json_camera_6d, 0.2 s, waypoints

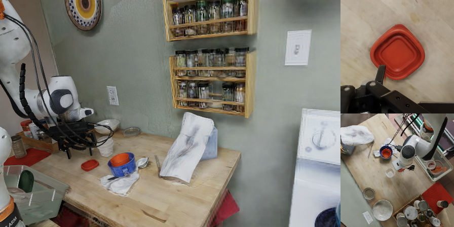R -381 185 922, 9 94 33, -99 12 -9, 87. Camera 496, -9 -94 -33
{"arm": {"position": [-0.381, 0.185, 0.922], "rotation": [0.121, 0.318, -0.940, -0.989, 0.125, -0.085], "gripper": 0.087}}

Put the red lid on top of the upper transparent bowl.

{"arm": {"position": [-0.369, 0.183, 0.919], "rotation": [-0.129, 0.338, -0.932, -0.988, 0.040, 0.152], "gripper": 0.088}}
